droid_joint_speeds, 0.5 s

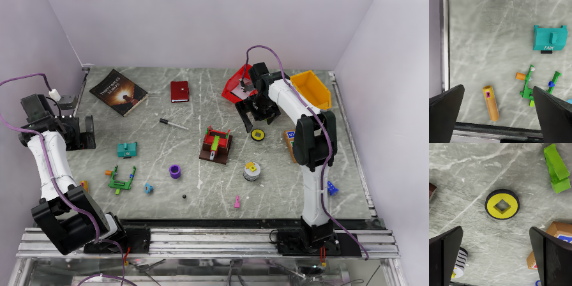R joints 19 126 110 -62 -1 -7, 419 -165 72, 19 8 -98, 44 -90 1, 88. L joints 31 73 65 -50 13 21, 264 432 169, 56 6 -82, 11 -99 0, 90. Camera -200 28 953, 52 -3 -85, 0 -100 3

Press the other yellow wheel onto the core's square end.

[0.00, 0.06, -0.02, 0.05, 0.00, 0.00, 0.04, 0.00, 0.00, 0.00, 0.00, 0.00, 0.00, 0.01]
